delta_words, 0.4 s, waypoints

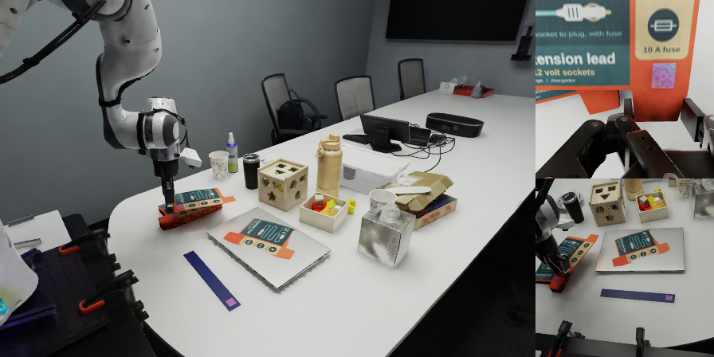R -327 523 871, -5 99 -10, 35 -7 -93, 49. Camera 629, -1 44 90, 100 2 0

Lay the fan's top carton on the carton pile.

R left 39 down 41 away 37 tipnear 1 ccw 15 tipright 1 close 10
